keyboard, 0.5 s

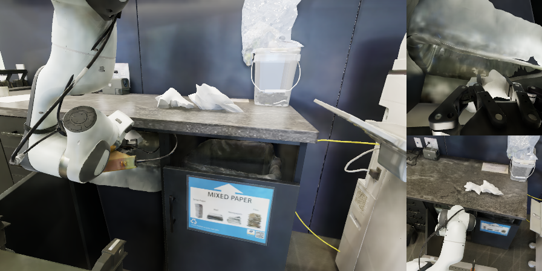R -302 296 721, -8 56 83, -98 9 -16, 42. Camera 151, 1 31 95, 100 -2 0

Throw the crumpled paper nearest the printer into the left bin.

> f2 w5 i1 e1 z33
